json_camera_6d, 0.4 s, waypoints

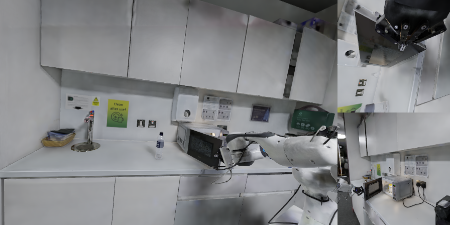R 352 324 993, -45 35 82, 21 94 -28, 0. Camera 498, 12 -99 -10
{"arm": {"position": [0.352, 0.324, 0.993], "rotation": [0.869, -0.050, 0.493, 0.212, 0.937, -0.279], "gripper": 0.000}}

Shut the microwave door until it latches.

{"arm": {"position": [0.405, 0.323, 1.032], "rotation": [0.900, 0.002, 0.436, 0.151, 0.937, -0.315], "gripper": 0.000}}
